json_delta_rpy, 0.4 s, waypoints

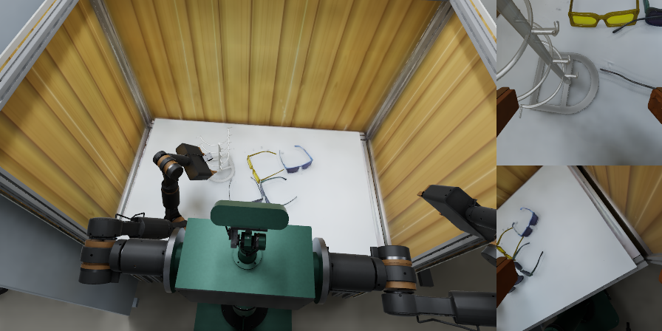R 179 -498 486, 55 0 -84, -51 -80 -33, 72. L 437 181 196, 45 -44 -78, -83 -53 -18, 72. Camera -179 0 1198, 53 2 -85, 7 -100 2

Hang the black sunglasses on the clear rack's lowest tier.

{"right": {"position": {"x": -0.1, "y": 0.0, "z": 0.2}}, "left": {"position": {"x": -84.5, "y": -98.2, "z": -86.3}, "rotation": {"roll": -6.9, "pitch": 5.1, "yaw": -20.6}}}
